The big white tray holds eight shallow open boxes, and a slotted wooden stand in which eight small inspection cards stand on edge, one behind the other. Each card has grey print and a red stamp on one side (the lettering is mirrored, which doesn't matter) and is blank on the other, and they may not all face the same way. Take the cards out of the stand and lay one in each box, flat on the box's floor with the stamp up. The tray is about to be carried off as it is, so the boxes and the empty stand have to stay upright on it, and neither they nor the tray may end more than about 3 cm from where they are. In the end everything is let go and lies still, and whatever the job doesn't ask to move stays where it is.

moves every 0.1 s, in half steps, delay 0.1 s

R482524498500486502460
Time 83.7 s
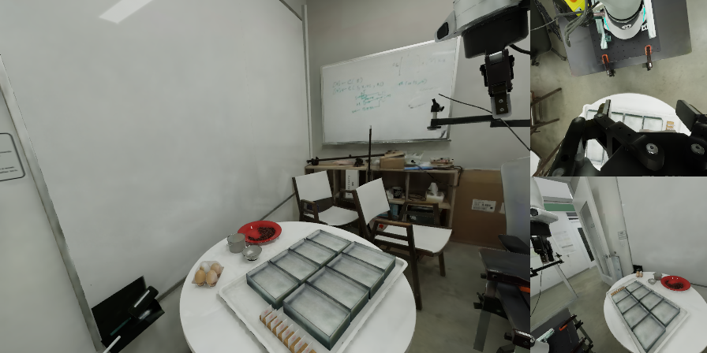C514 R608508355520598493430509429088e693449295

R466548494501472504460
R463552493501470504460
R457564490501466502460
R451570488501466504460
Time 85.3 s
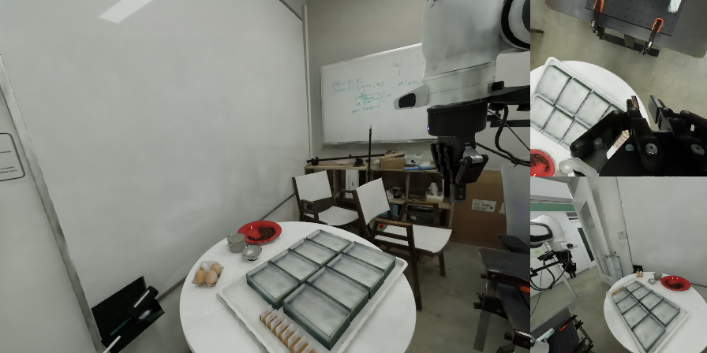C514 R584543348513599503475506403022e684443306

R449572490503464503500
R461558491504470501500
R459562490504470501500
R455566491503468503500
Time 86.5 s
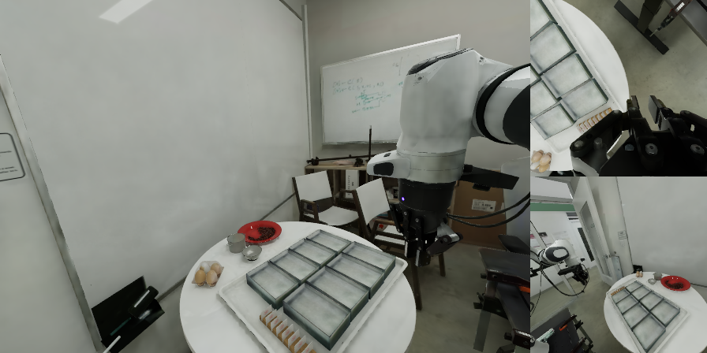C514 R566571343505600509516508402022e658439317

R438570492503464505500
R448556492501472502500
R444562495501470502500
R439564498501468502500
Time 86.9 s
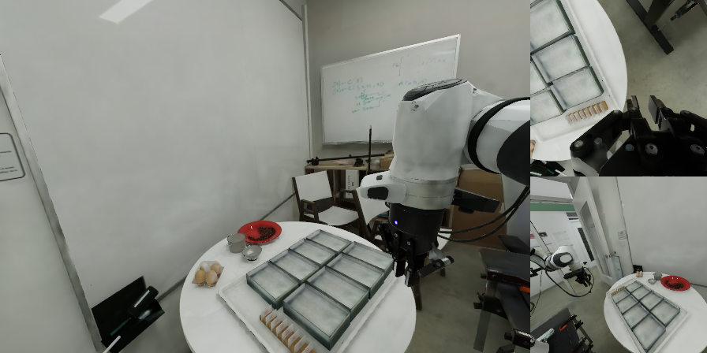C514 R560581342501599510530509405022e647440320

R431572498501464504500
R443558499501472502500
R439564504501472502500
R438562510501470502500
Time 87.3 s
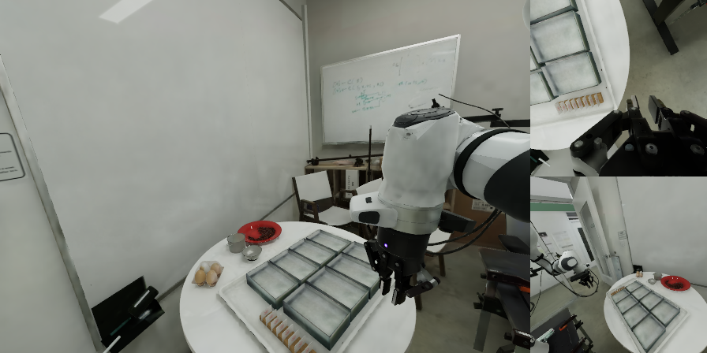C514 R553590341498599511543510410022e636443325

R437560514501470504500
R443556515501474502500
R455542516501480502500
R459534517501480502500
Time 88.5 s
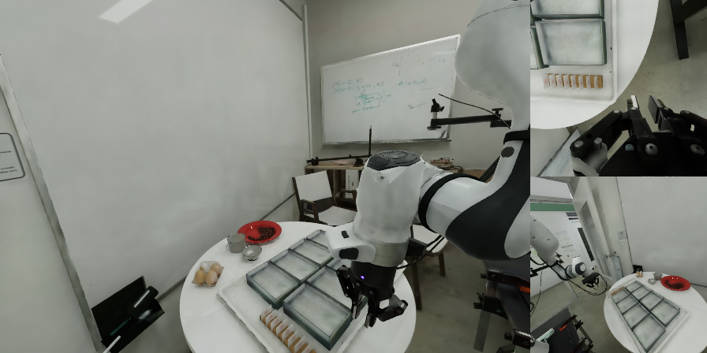C514 R541604343492599510565512425022e618452332

R482508514501492502500
R487504513501494502500
R489502512501494502500
R489500512501496502500
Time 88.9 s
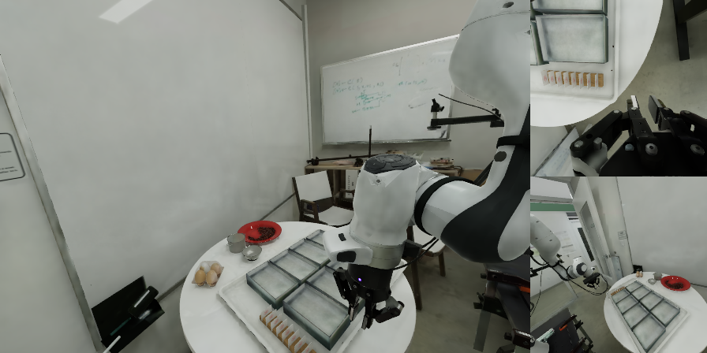C514 R540605343492599509567512426022e617453333

R489500514
R491500512
R494500507
R497502503
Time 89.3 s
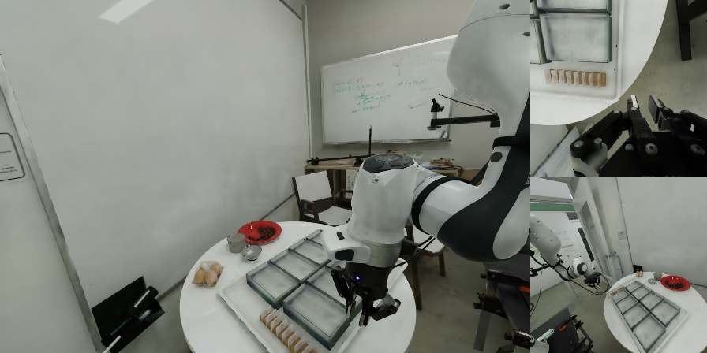C514 R538605345491599510567513427022e617454333

hold
hold
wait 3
R481518512
R463536526496502499500
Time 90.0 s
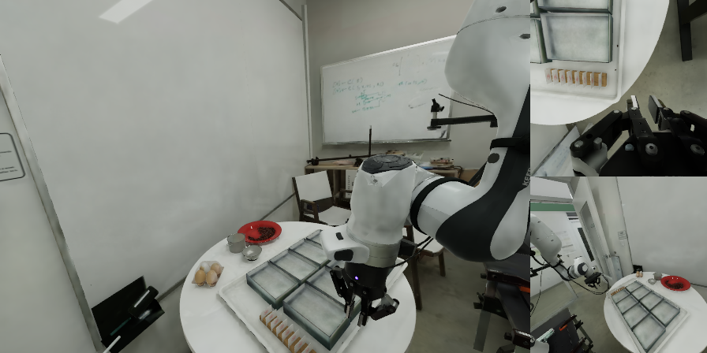C514 R538605345491599510568513428022e616454334

R463538524
R453550532
R447558533495502497500
R441562533495502497500
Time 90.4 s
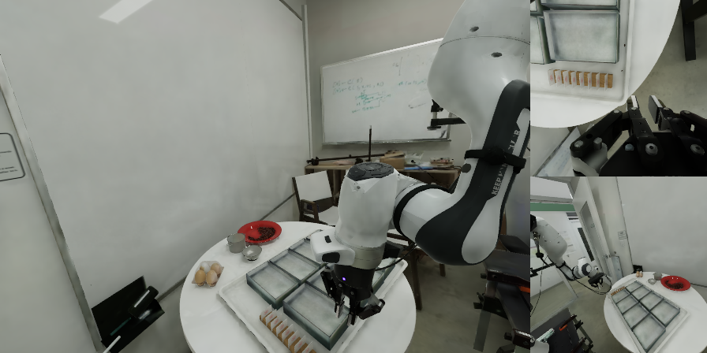C514 R533610350491599509568513427022e611459337

R436568536493504496500
R434572536493504496500
R434570534491506496500
R436574528491506494500
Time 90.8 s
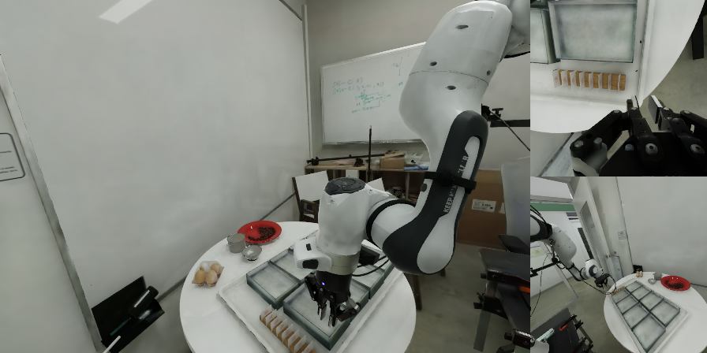C514 R525619357491599508567512427022e604468342

R439574525491506494500
R444570520491504494500
R456554510491504494500
R466550504491504494500
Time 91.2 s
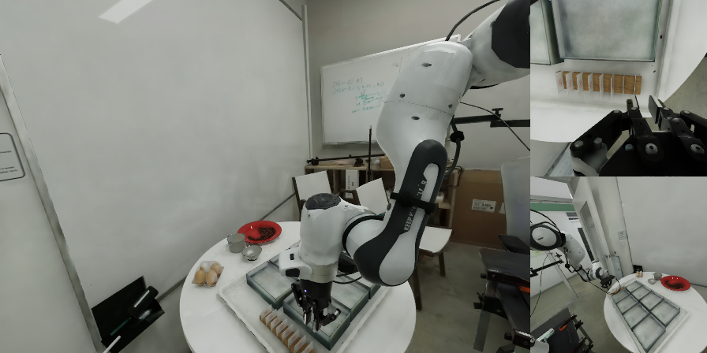C514 R517629362491599506567511426022e597479347

R473544500491504494500
R479538495491506494500
R483534494491506494500
R488526491491504494500
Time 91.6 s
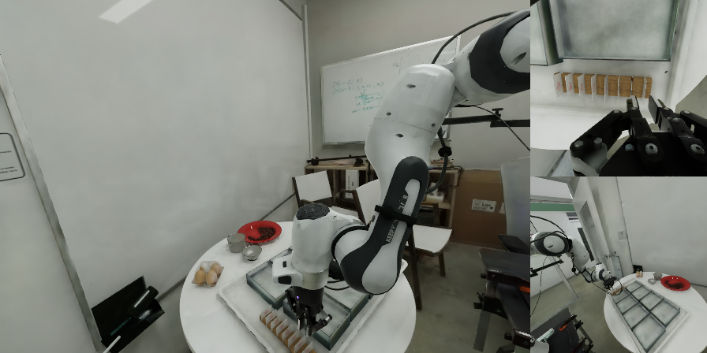C514 R513635365492600505566509426022e594486350

R490522489493504494500
R495518488493504494500
R497518485493504494500
R499518485493504494500
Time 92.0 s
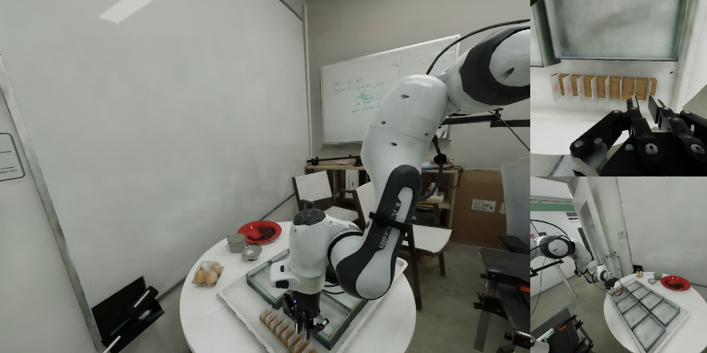C514 R512639365492600504566508425022e593490351

R499520485493502494500
R499514485495502495500
R497508487495504497500
R497502487495504497500
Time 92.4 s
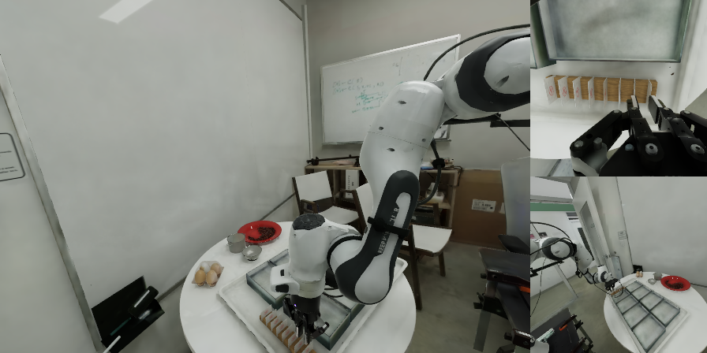C514 R512642365493600504566507425022e592492351

R497498487495504497500
R497498487495504497500
R499498485495504497500
R501500488495502497500
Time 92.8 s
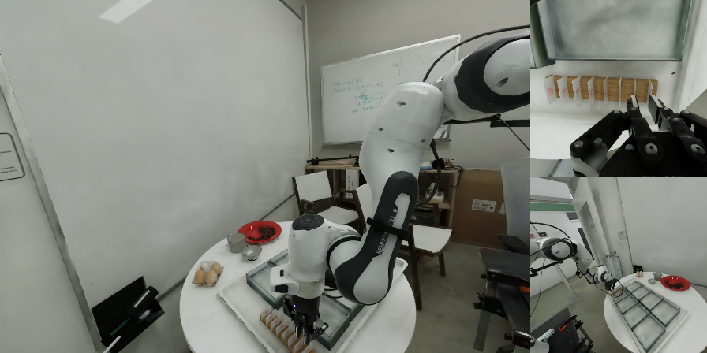C514 R512642365493600503565507425022e592492352

R500500492
R501500496
hold
hold
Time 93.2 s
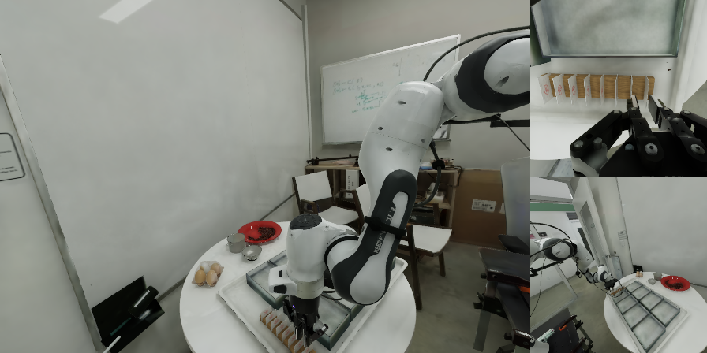C514 R512641363494600501565505424022e592492352

hold
hold
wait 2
R512516495501500496500
R523532489499500494500
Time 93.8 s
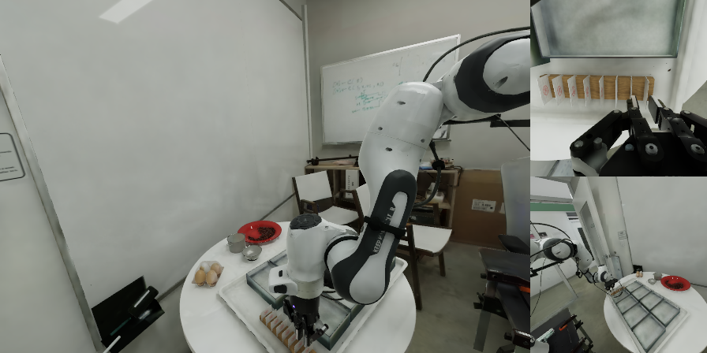C514 R512642363495600501565504424022e592492352

R516538492
R505538495499502498500
R498530500
R493522503
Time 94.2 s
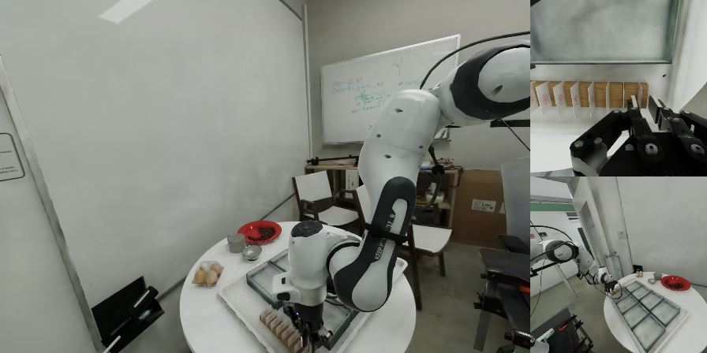C514 R515647362497600500565502424022e591495352

R495514503
R496508501
R498504501
R498502501
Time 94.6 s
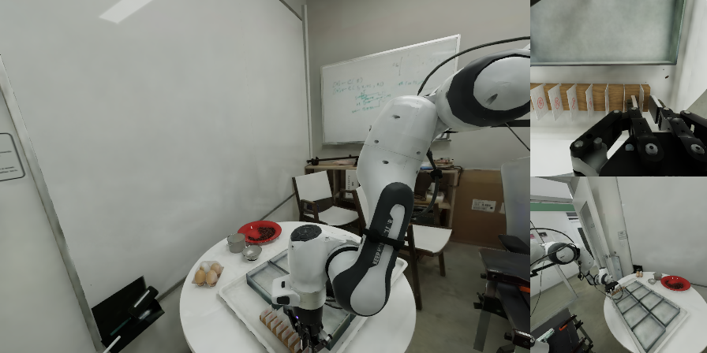C514 R515649362497600499565501424022e591497353

R502502500500500498500
R506504499
R506504499500500498479
R504502499500500498479
R502500499500500498482
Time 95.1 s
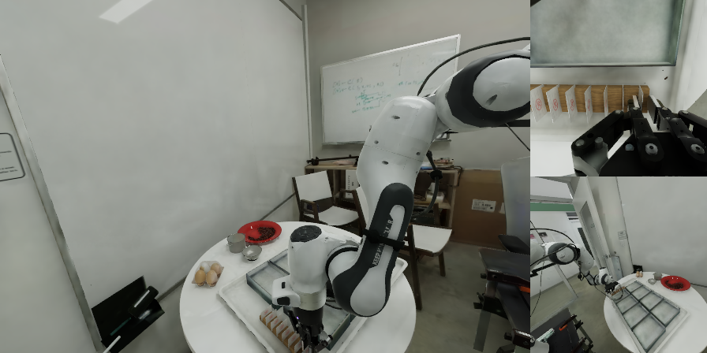C514 R515649362498600499565501424014e591497353

R502500500500500498491
hold
hold
hold
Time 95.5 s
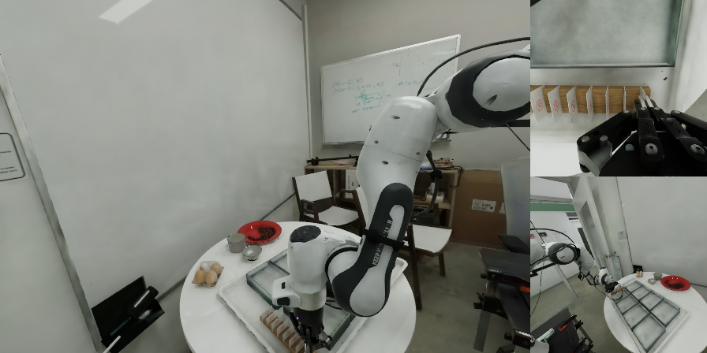C514 R516649362499600499565500424002e591497353

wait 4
R500486498
R502472499
R504450499
R504430499
R506408499
R511394498500500502498
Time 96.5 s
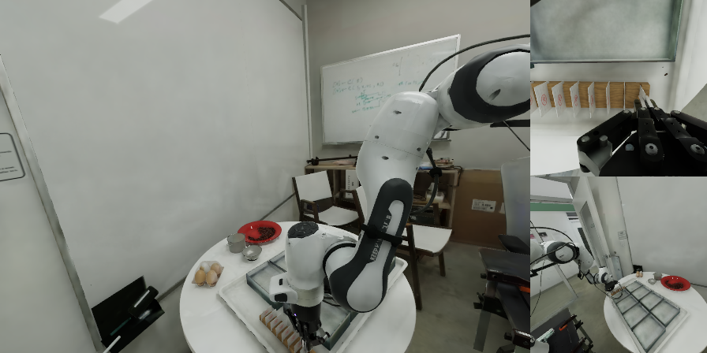C514 R514645362499600499565501424002e592495352

R517402498
R523418499
R527444498
R528466496
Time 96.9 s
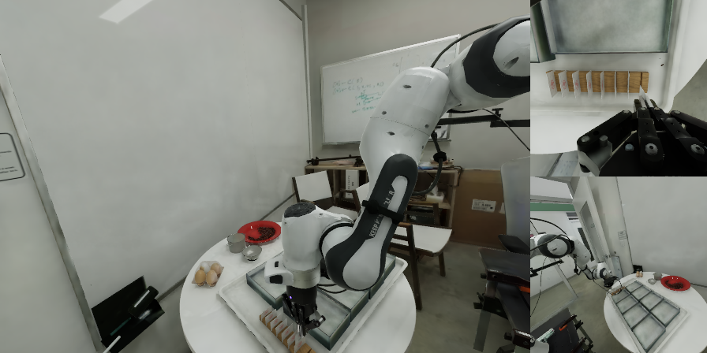C514 R512634362497600500565502424002e595487352

R526482496
R524488495
R521488497
R515486497
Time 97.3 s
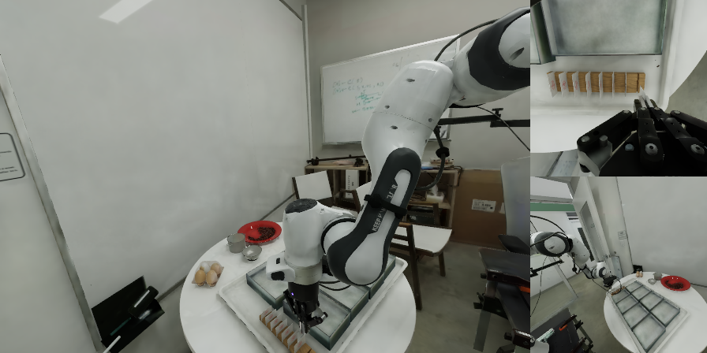C514 R513632362498600499565501424002e596485352

R510486500
R504490499
R500496500
hold
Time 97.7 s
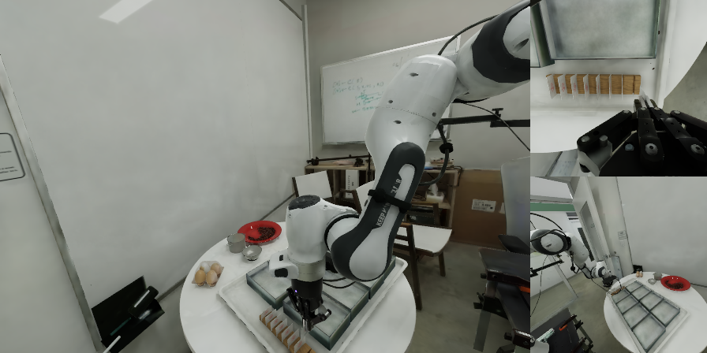C514 R515630362498600499565500424002e597483352

R496504499
R496504501
R494504501
R494504501
R494504501
R494504501
R496504501
R496504501
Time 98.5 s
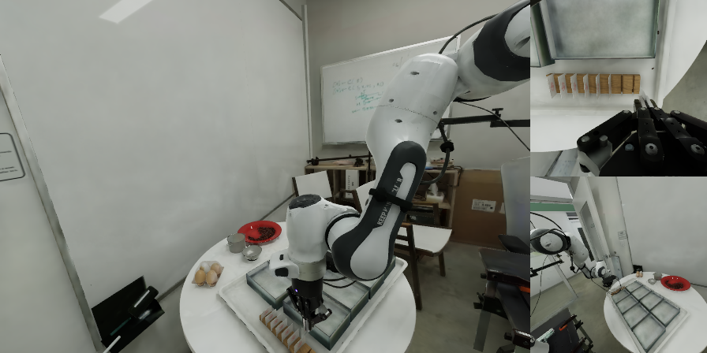C514 R515630362498600499565501424002e597482352

R498506501
R498506501
R508502518490504491498
R518500535479508483498
R529496560471512477498
R534494580465514473498
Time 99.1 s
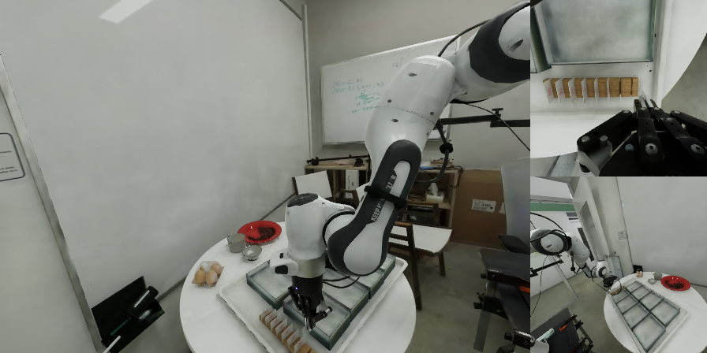C514 R517630364502600494563494422002e598483355

R526496566472510479498
R524502563470508480498
R525506557468508478498
R517506541474508481498
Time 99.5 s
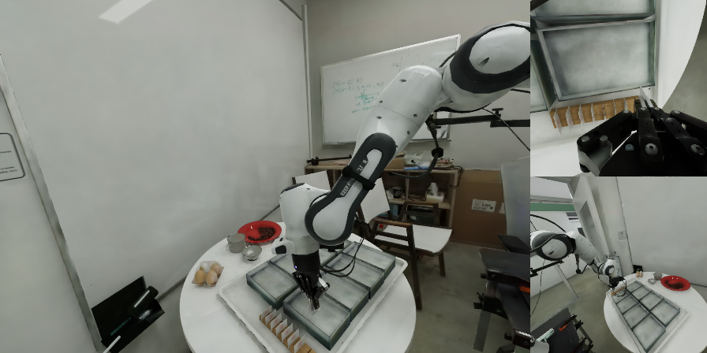C514 R524629376511597480556477420002e602487364

R521518548470508479498
R527528550467510476498
R521528540472508481498
R514540526470510480498
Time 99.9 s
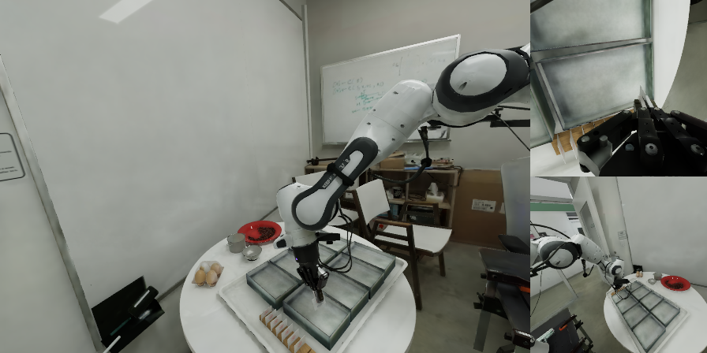C514 R529631384520592466549461422002e603496370

R512550509467510476498
R504548499474508481498
R494546499484504488498
R490536500491502494498
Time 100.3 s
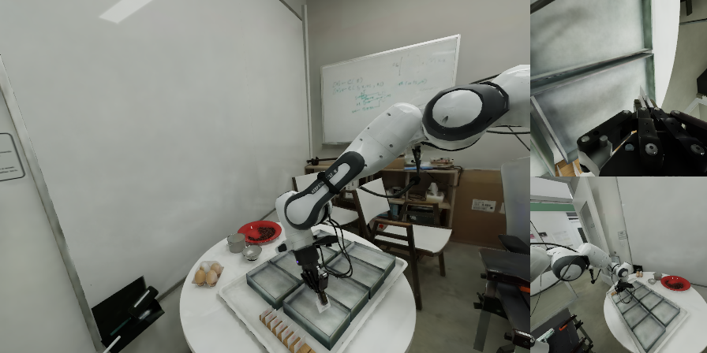C514 R532637386525585453541447426002e602509374

R490520498495500495498
R492506500497498495498
R494498499499498494498
R496494499499498494514
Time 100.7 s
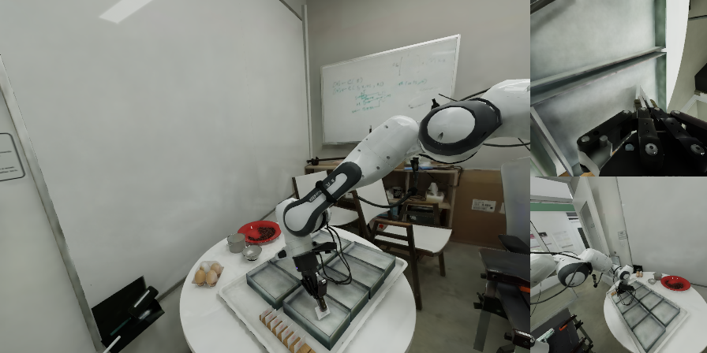C514 R531642386525584451540445427002e602516374

R499494498499498494512
R500494498499498494510
R502494499499498494500
R502496500
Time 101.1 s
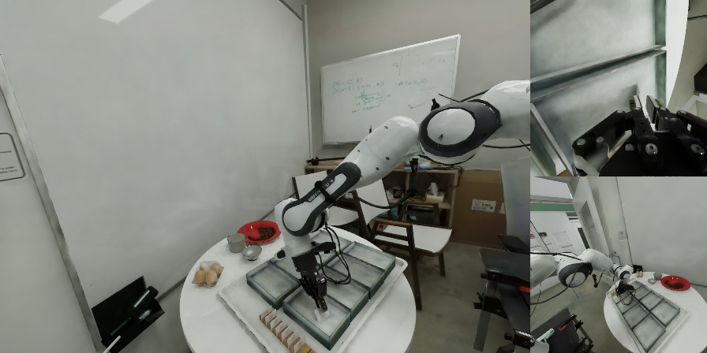C514 R531642386526583451541445427014e601516374

hold
R501502504
R503502505
hold
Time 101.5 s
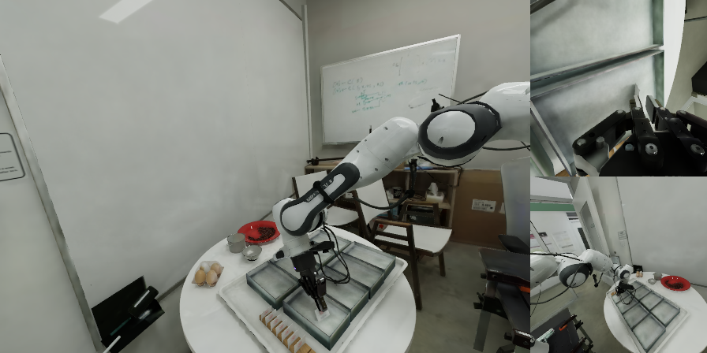C514 R531641386527583451540444428014e601517373

hold
hold
R493488513
R483478527
